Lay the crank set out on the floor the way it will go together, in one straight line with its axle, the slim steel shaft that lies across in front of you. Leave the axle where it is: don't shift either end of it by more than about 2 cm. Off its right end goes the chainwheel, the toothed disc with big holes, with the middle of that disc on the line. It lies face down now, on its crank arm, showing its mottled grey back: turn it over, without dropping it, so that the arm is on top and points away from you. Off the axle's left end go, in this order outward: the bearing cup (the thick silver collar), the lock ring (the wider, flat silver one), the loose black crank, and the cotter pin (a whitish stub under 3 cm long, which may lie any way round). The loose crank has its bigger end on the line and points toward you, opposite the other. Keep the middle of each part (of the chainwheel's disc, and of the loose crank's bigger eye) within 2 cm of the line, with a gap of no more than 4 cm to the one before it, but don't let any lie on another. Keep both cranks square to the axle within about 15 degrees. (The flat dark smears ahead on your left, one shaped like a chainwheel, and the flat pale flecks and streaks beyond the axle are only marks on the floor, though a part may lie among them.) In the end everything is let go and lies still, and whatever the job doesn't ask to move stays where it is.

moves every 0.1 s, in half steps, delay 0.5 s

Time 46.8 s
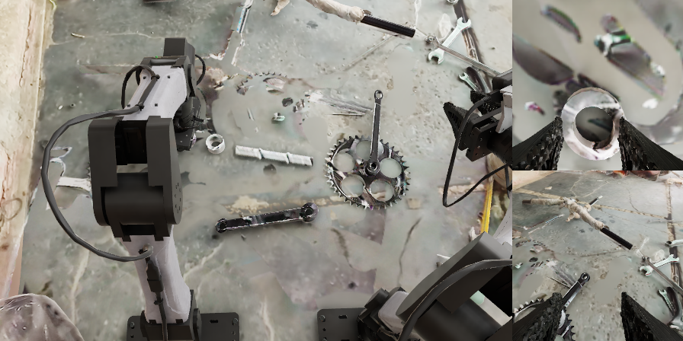C570 R583667342458535584590501544050 L458717345486599501517501599045

L500506502
L500506500
L500506500500500500527
L500504500500500500527
L500504500500500500524
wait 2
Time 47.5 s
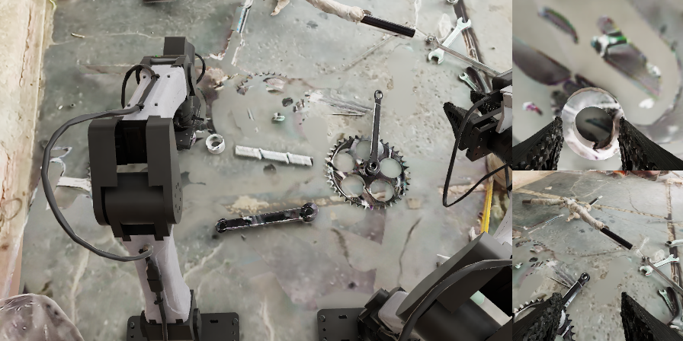C570 R583667342458535584590501544050 L458717345486599501517501599047

hold
hold
L500494484494500499500
L501484472488502499500
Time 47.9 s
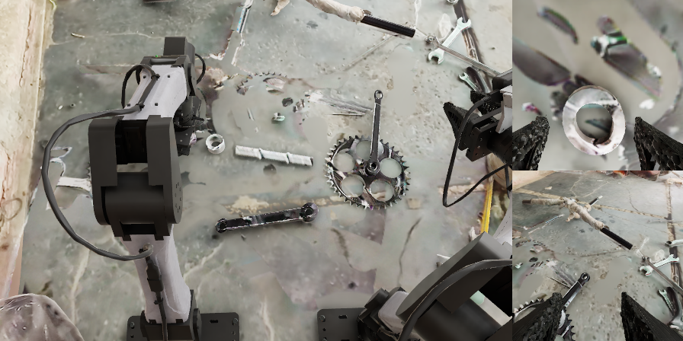C570 R583667342458535584590501544050 L458717345486599501517501599072

L502458480490516499500
L503430488492530499500
L506418497494556497500
L511416493496574498500
L518420478494590497500
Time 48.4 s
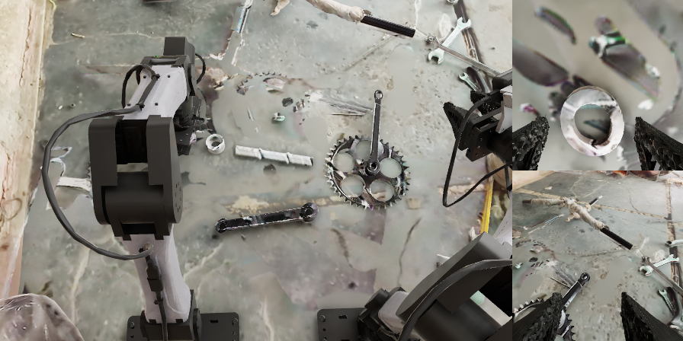C570 R583667342458535584590501544050 L458717344486599500517502599072

L525422472494600497500
L534428467494606495500
L538440460490608495500
L546454448488610495500
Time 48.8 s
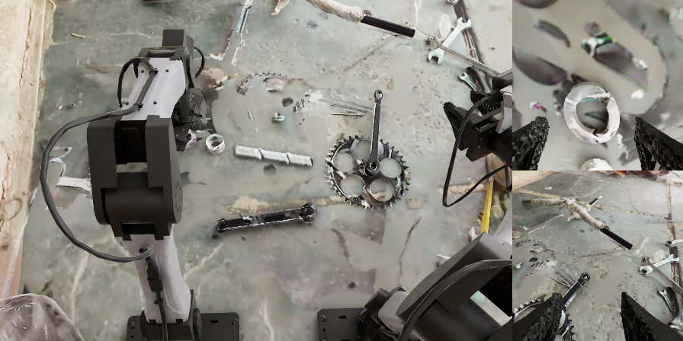C570 R583667342458535584590501544050 L458711345486599501540505592072

L550462441486610495500
L557464436487608493494
L561464434489608493494
L568466431491606493495
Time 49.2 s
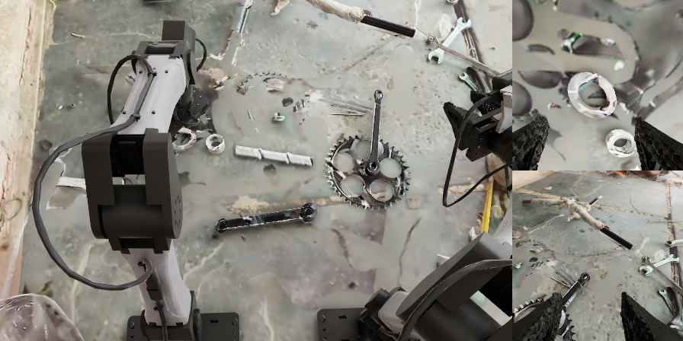C570 R583667342458535584590501544050 L461703344486599506574506567072

L570470425491606493500
L575472421489606491500
L577474420489604491500
L583478414489604491495
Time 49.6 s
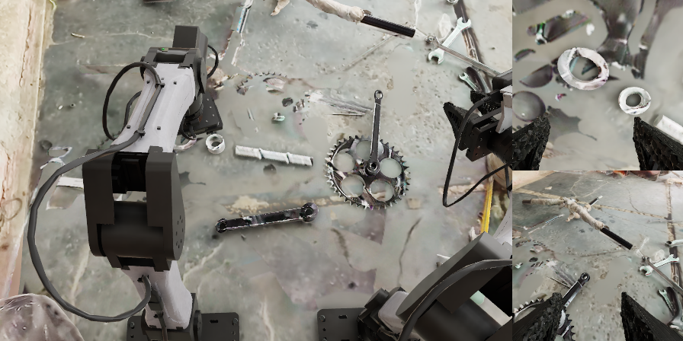C570 R583667342458535584590501544050 L468700337489599506598510515066

L586482409489602491495
L590486405489602491495
L591488403489602491500
L591494403489598493500
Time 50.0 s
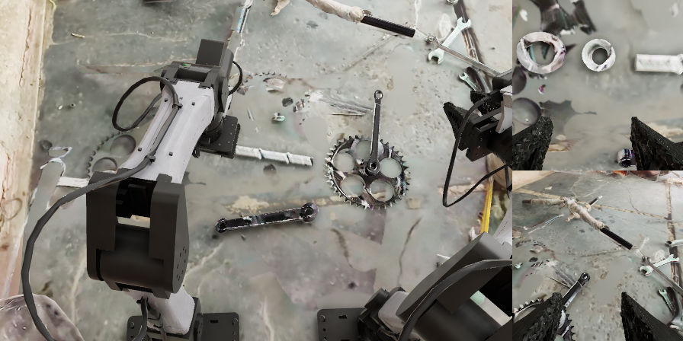C570 R583667342458535584590501544050 L477699329491599506595510470066

L586498405489596493500
L567502417489580493500
L550504431489566493500
L527502453491544491500
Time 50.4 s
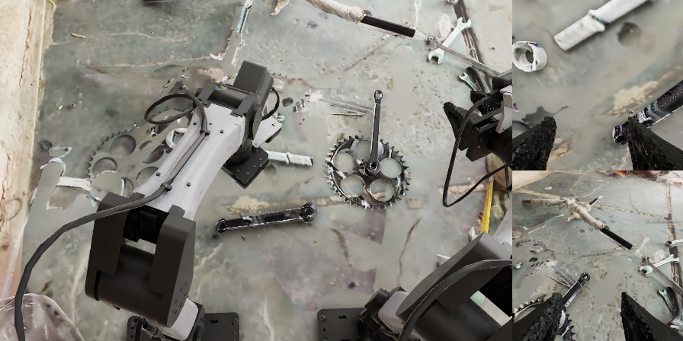C570 R583667342458535584590501544050 L493699317495600506563508422059

L516500465491530491500
L509496475493516489500
L508492479495510489500
L508492479495506489500
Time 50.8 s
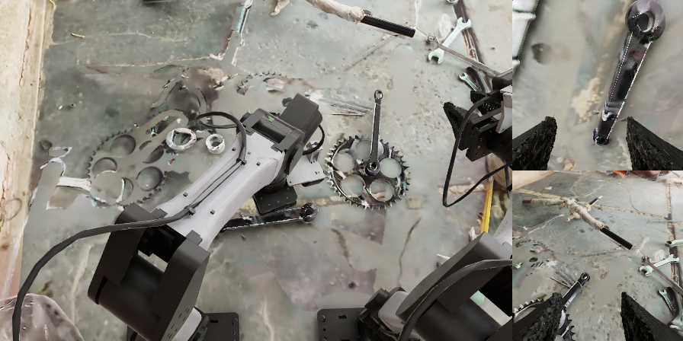C570 R583667342458535584590501544050 L503701307494600503527504404059

L510492481495506489500
L510492481495506489500
L510492481495504489500
L508490485497504490500
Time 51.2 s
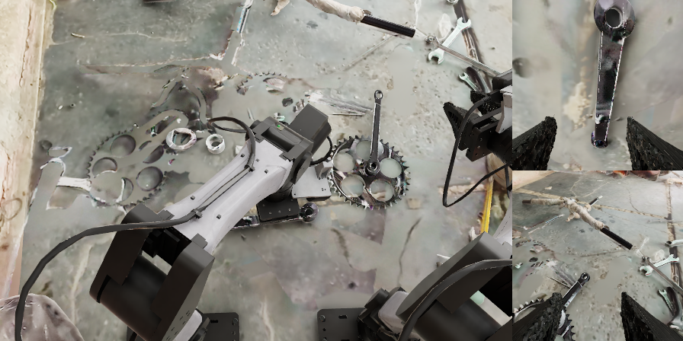C570 R583667342458535584590501544050 L504702306494600502520503402059

L507490491499502492500
L505494494
hold
hold
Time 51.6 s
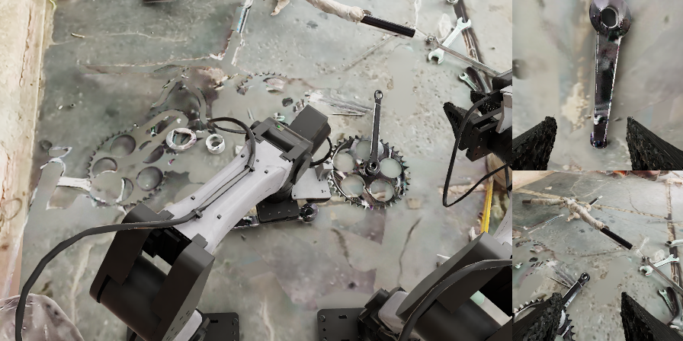C570 R583667342458535584590501544050 L504702305496600500518501402059

hold
hold
L505512511504500498500
L514522522511502495500
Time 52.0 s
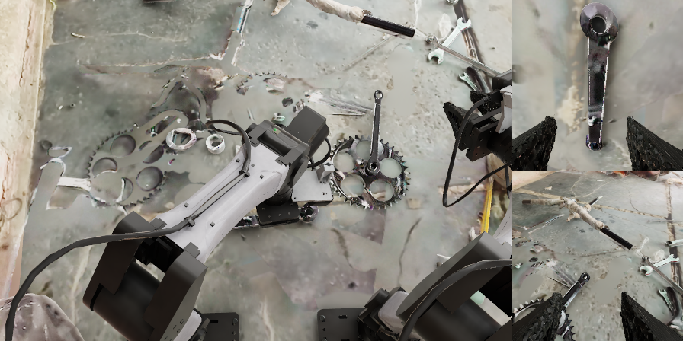C570 R583667342458535584590501544050 L505701303500600500517500402059

L512544519509504495500
L508562515506504499500
L503570508
L501574506500502502500
L501564506500500504500
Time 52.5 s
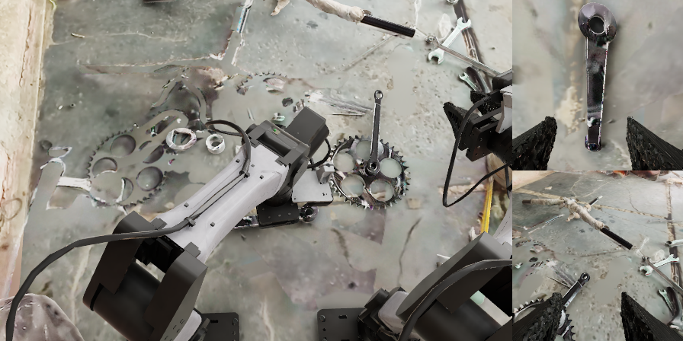C570 R583667342458535584590501544050 L505702303500600500517500401059

L501554508500500504500
L501540508
L499532506
L499522506
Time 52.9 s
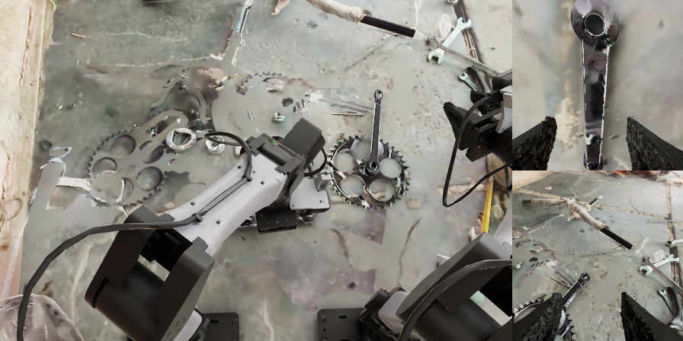C570 R583667342458535584590501544050 L505712302500600500515500401059

L499518506
L499514508
L499514506
L498514504
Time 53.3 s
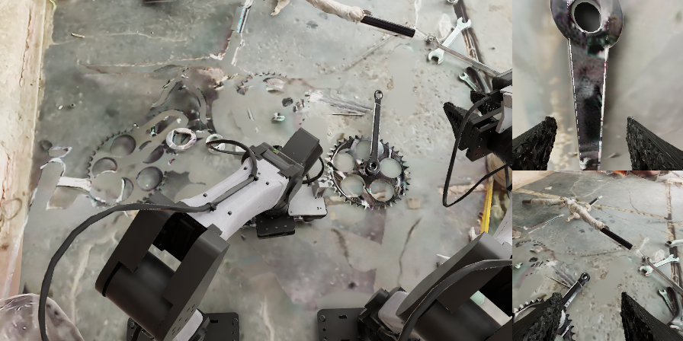C570 R583667342458535584590501544050 L505716302500600500515500401059

L498514504
L498512504
L498508504
L498504504
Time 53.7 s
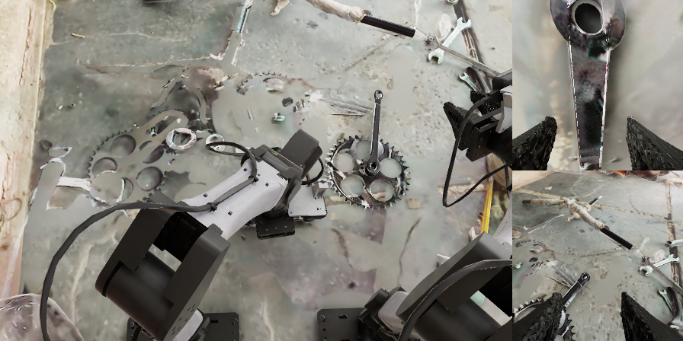C570 R583667342458535584590501544050 L505716302501600501515500401059

L498500504
L498500504
hold
hold
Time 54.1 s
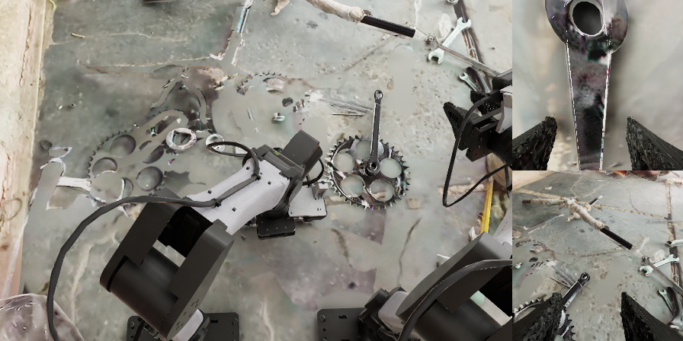C570 R583667342458535584590501544050 L505718302500600499515500401059

hold
hold
L500498500498500500460
L500498500498500500460
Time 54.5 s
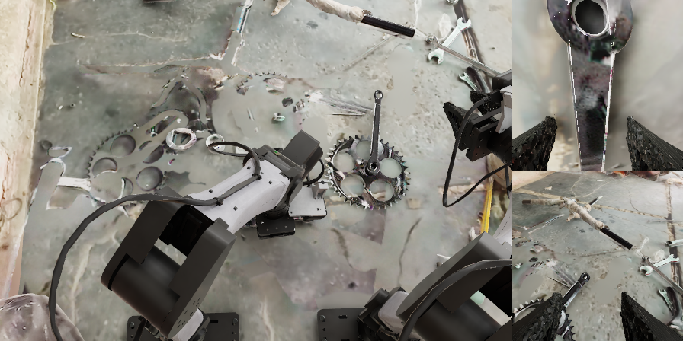C570 R583667342458535584590501544050 L505718303499600500515500401059

L500498500498500500461
L500498500498500500480
L500498500498500500482
L500498498498500500482
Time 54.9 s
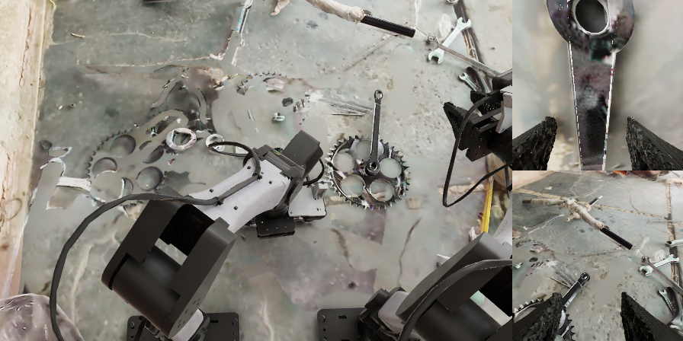C570 R583667342458535584590501544050 L504718303499600500515500401040

L500498498498500500482
hold
hold
hold
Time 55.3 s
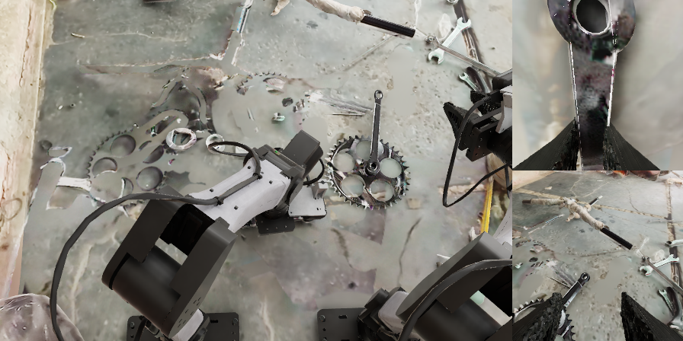C570 R583667342458535584590501544050 L505718303499600500515501401019

hold
L490488483491500505490
L479478468485500510490
L479448472487492509490
L484420484493484505490
L472400513504464498490
L458388536513446493490
L416404552513430493490
L385426556511422495490
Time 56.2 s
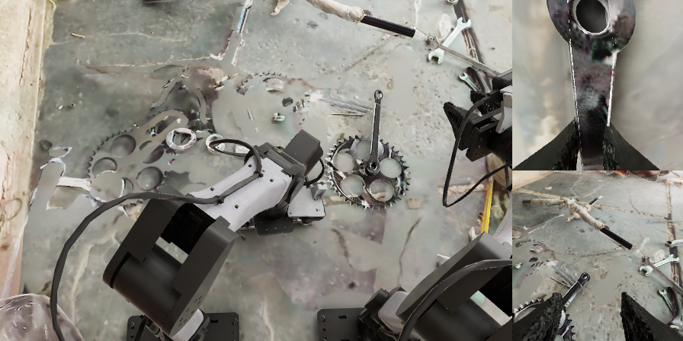C570 R583667342458535584590501544050 L502716300494600494516495401019

L366452554506422497490
L362464552506426497490
L365472556510432497490
L367480562510434497490
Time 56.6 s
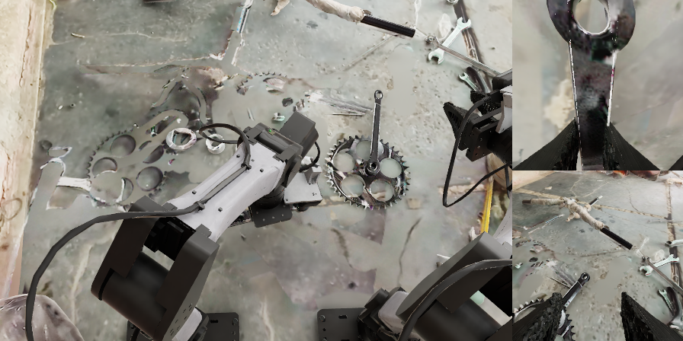C570 R583667342458535584590501544050 L497704306496600497536498407019

L366498566508436499490
L364510568508434499490
L370522569510438499490
L377526576516440502490
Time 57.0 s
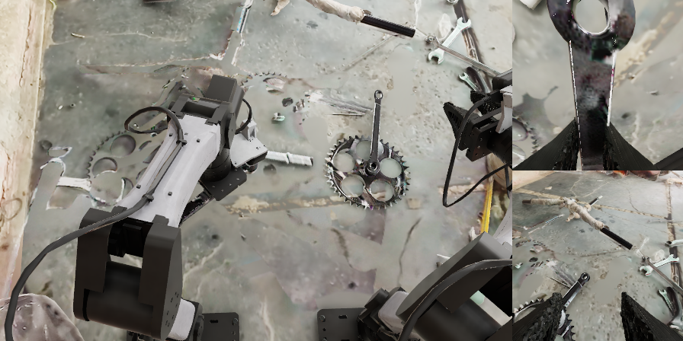C570 R583667342458535584590501544050 L471699316498600497574500433019

L400538572518452504490
L419546564518462504490
L449548543514476503490
L469546531510486503490
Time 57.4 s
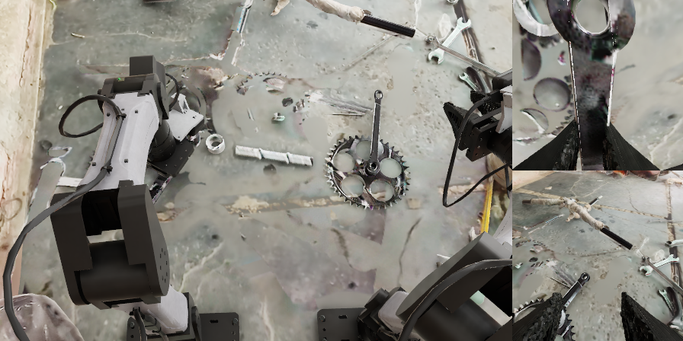C570 R583667342458535584590501544050 L451702322500600495591498459019

L482530522510492503490
L488524515510494503490
L491514509508494503490
L491510507508494501490
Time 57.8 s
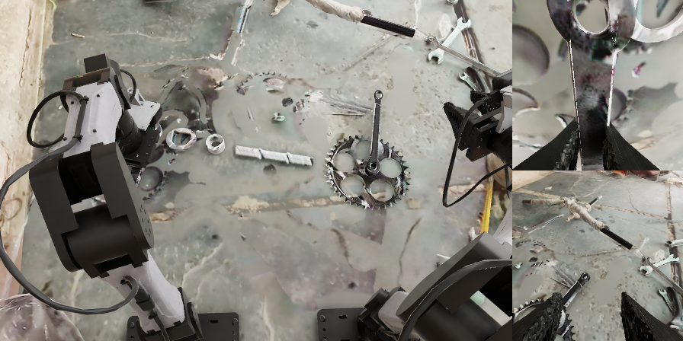C570 R583667342458535584590501544050 L438713328501600495598498479019

L491506507506494501490
L491504505506494501490
L493504505506494501490
L493502505506494501490
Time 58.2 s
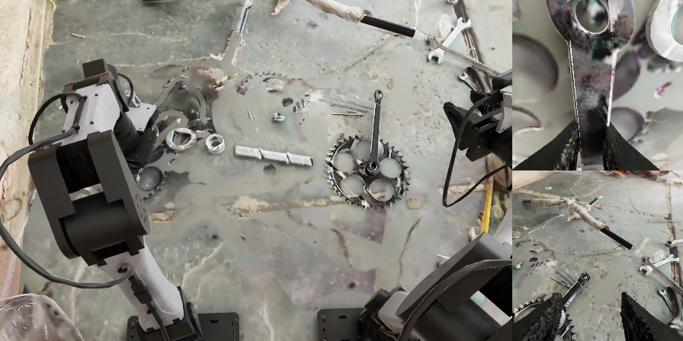C570 R583667342458535584590501544050 L438716329500600496598499480019

L493502505506496501490
L496500504
L498498504
L500496504
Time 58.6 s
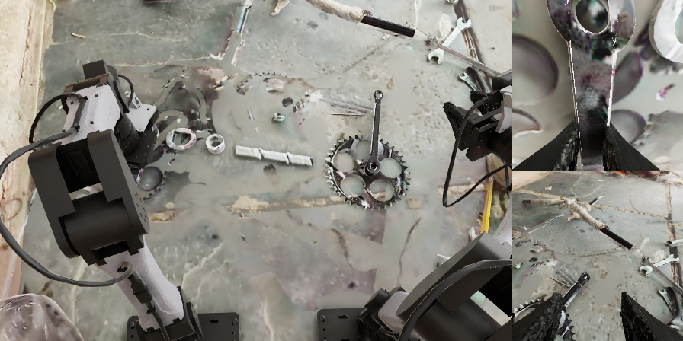C570 R583667342458535584590501544050 L437716330500600496598499481019

L500494504
L500494502
L500494502
L500494500
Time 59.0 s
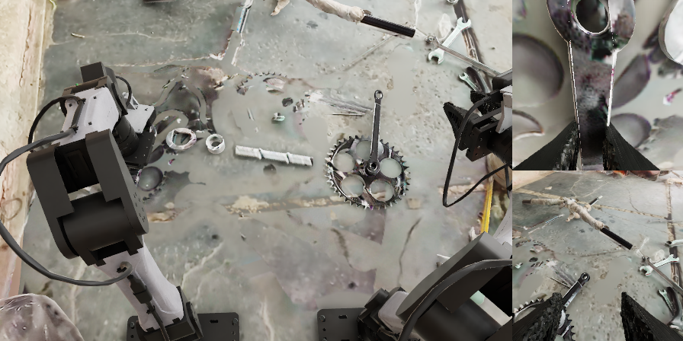C570 R583667342458535584590501544050 L436717330500600497598499482019

L500494500
L500494500
L500496502
L500500502
hold
L500502500
L500500500500500502524
L500500500500500502524
L500498502502500502519
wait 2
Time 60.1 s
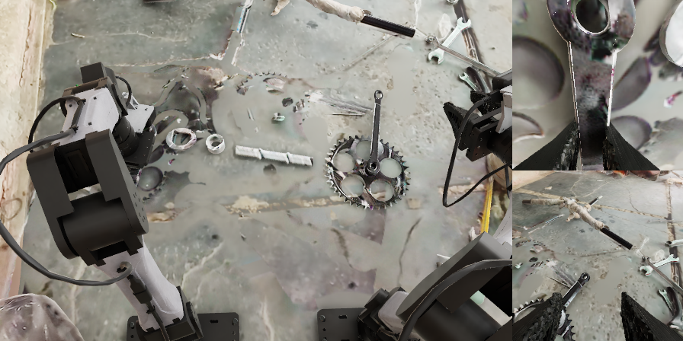C570 R583667342458535584590501544050 L436717330500600498598499482019

hold
L506496485492500497500
L511486469486500497500
L513458471486512497500
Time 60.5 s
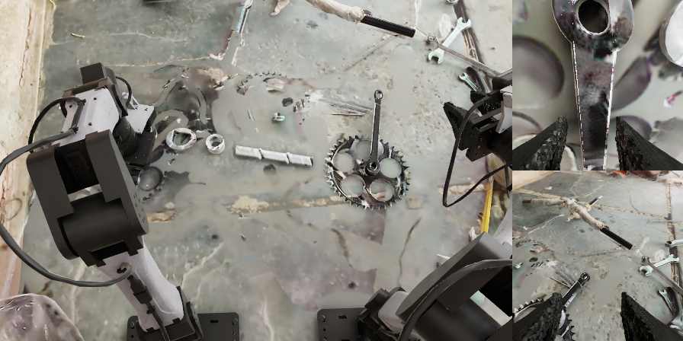C570 R583667342458535584590501544050 L436717330500600499598500483042

L512432477488524497500
L521412496494548497500
L529406511498566498500
L568422519496582500500
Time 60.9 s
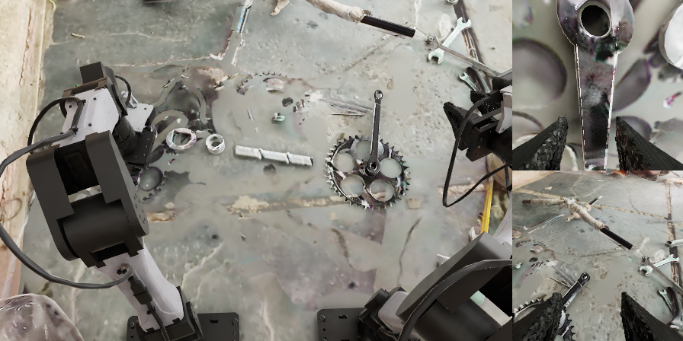C570 R583667342458535584590501544050 L436717330500600499599500483042

L598440522494590499500
L630460526490592499500
L644468531490590499500
L649482536488582501500
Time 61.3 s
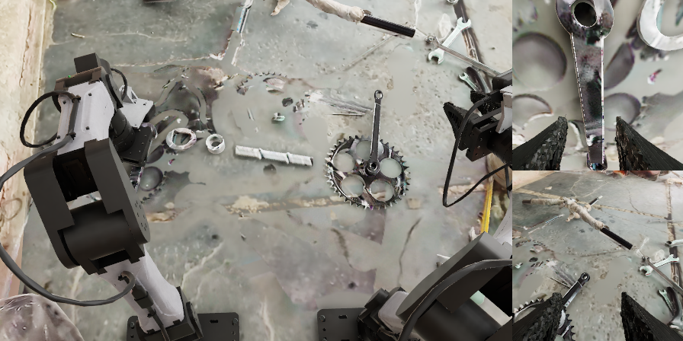C570 R583667342458535584590501544050 L437706331500600499595500469042

L651502534484576500500
L650526530480570502500
L644536525477564504500
L644538531481560504500
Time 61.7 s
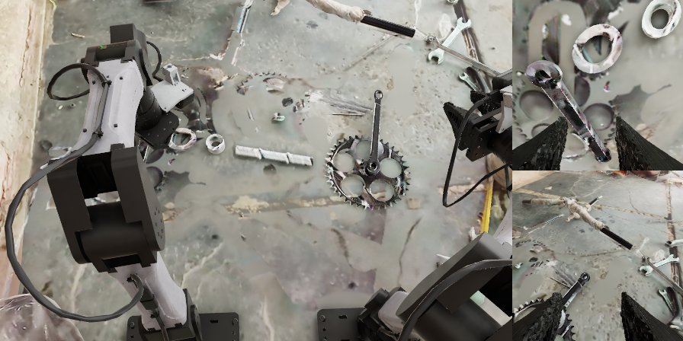C570 R583667342458535584590501544050 L456697339499600503572503431042

L641538537483558504500
L621546535487550505500
L603554531489544505500
L562558506487534507500
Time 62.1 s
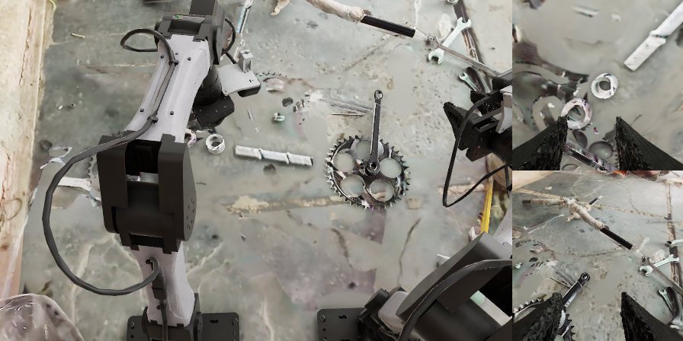C570 R583667342458535584590501544050 L485695350500600504538503407042

L533556493485524506500
L508546483483516508500
L501538486485512506500
L499536486485508506500
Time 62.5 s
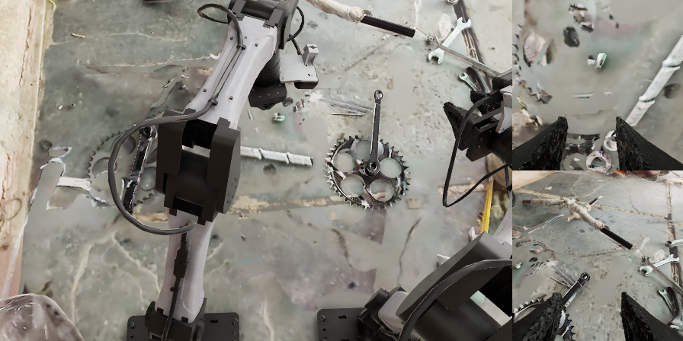C570 R583667342458535584590501544050 L505697359501600506516506401042

L499536486485508506500
L499536486485506506500
L499536486487506507500
L500532484487506505500
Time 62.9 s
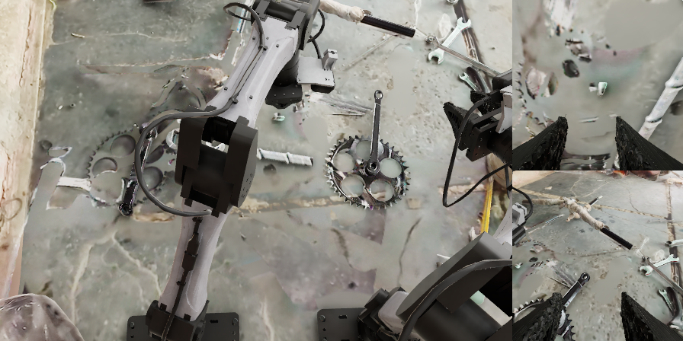C570 R583667342458535584590501544050 L509700360501600505508505400042

L499520488492504503500
L501510490496504502500
L500504496
hold
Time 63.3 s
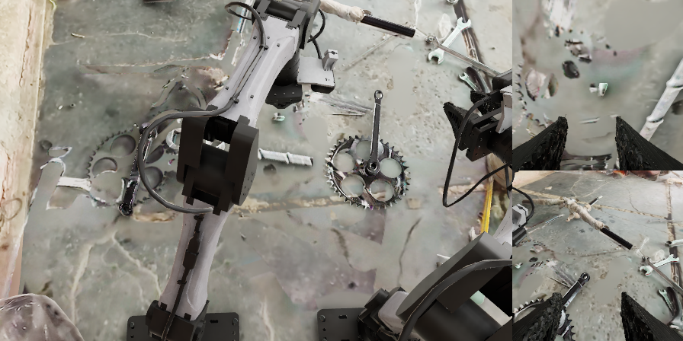C570 R583667342458535584590501544050 L509702360500600502507502400042

hold
hold
L503510508504502498500
L508516519508506497500
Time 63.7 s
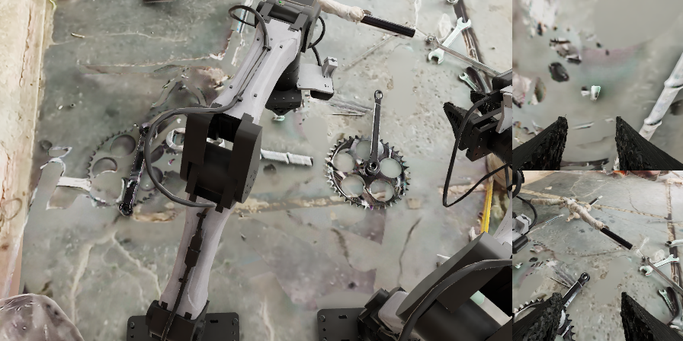C570 R583667342458535584590501544050 L509704359499600500505500400042

L508534519508508497500
L508544519508508497500
L506552515506506497500
L506546515506504497500
L506538517508502497500
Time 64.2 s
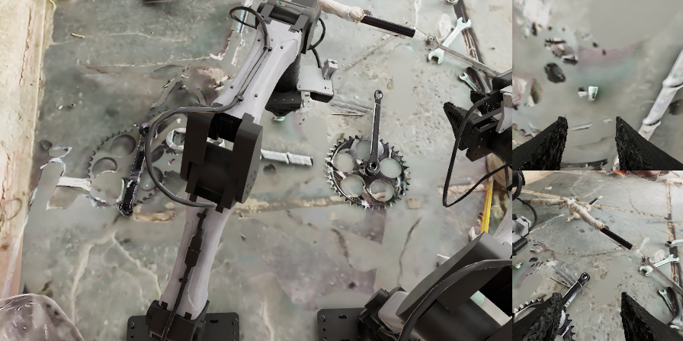C570 R583667342458535584590501544050 L509706358498600498503498400042

L506532517506500497500
L506526515506500497500
L506518517506500497500
L505516513
